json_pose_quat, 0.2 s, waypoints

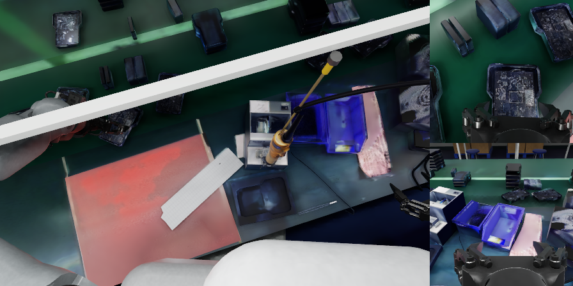R 300 -452 216, 76 30 -57, 37 -93 0, 89. L 483 368 33, 34 -25 -91, -36 -92 12, 89. Camera 112 30 1073, 29 1 -96, 5 -100 0
{"right": {"position": [0.300, -0.452, 0.216], "rotation": [0.087, -0.870, -0.169, -0.456], "gripper": 0.089}, "left": {"position": [0.483, 0.368, 0.033], "rotation": [0.096, 0.961, -0.170, 0.193], "gripper": 0.089}}

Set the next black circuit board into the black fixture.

{"left": {"position": [0.481, 0.364, 0.024], "rotation": [0.092, 0.962, -0.169, 0.192]}}
